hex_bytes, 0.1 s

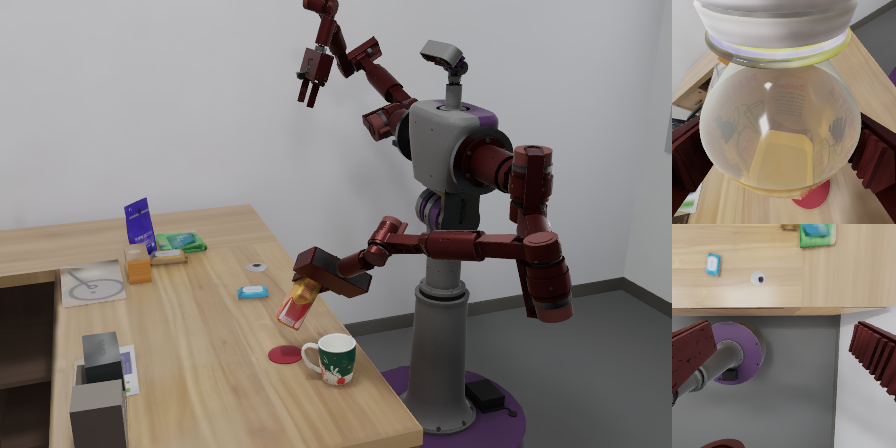R -95 406 2259, -28 95 -10, -33 0 95, 92. L -67 730 1581, -51 52 68, 82 54 19, 63. Camera 906, 0 34 94, 100 0 0

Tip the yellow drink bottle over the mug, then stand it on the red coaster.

8008008008008008000007527ED79882C7B194F7A3
